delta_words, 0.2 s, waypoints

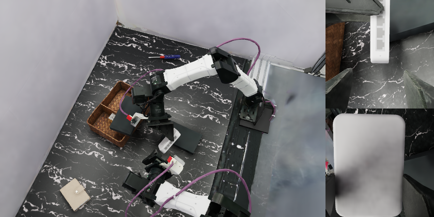R 18 1051 423, 7 61 -79, -15 79 60, 67. L -8 1034 330, 35 30 89, 76 47 -45, 56. Camera 1166, 0 89 46, 100 0 0

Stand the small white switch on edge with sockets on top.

R left 1 down 2 away 1 tipaway 0 close 41 L right 3 down 3 away 7 tipaway 0 close 1
